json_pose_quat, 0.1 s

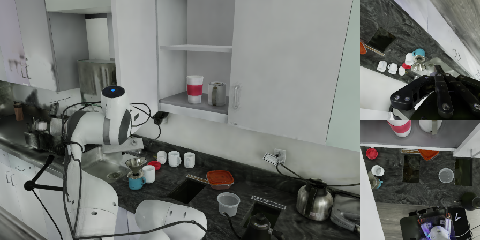R 137 251 436, 49 24 -84, -50 87 -4, 0. Camera -708 -267 887, 90 30 -31, 31 -95 0
{"arm": {"position": [0.137, 0.251, 0.436], "rotation": [0.280, -0.253, 0.924, 0.055], "gripper": 0.000}}

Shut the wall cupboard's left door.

{"arm": {"position": [0.104, 0.269, 0.515], "rotation": [0.222, -0.220, 0.949, 0.047]}}
